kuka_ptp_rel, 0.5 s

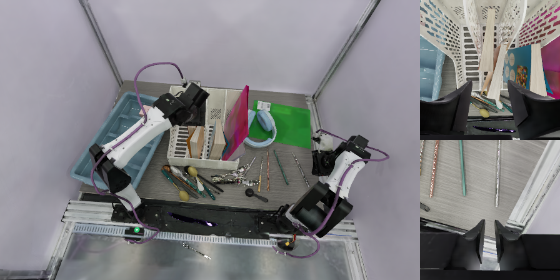R joints -40 73 60 -64 -21 -55, 199 -428 144, 39 13 -91, 30 -95 -1, 17. L joints -42 94 103 -64 -25 -34, 322 91 275, 66 -3 -75, -1 -100 3, 58. Camera -185 -2 978, 51 2 -86, 7 -100 2

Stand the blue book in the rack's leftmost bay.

R: GRIP(18.4)
L: PTP_REL {A1 -7.62, A2 8.25, A3 7.33, A4 -2.03, A5 -6.30, A6 -8.28}
L: GRIP(51.6)
